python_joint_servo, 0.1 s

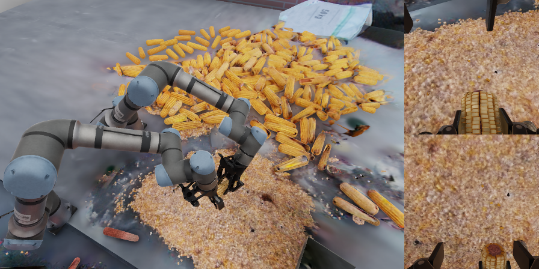R joints -58 -119 -80 -64 95 151, 658 -19 170, 6 14 -99, -87 49 1, 88. L joints -87 -131 -68 -92 61 -233, 672 78 112, -29 -50 -82, -88 48 1, 50. Camera 833 -496 1114, -28 62 -73, 91 41 0
right.servo_j([-1.008, -2.072, -1.397, -1.113, 1.658, 2.644])
right.gripper.move(0.088)
left.servo_j([-1.518, -2.281, -1.190, -1.603, 1.064, -4.070])
left.gripper.move(0.050)

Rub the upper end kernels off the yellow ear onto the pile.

left.servo_j([-1.477, -2.052, -1.472, -1.576, 1.074, -4.013])
left.gripper.move(0.009)
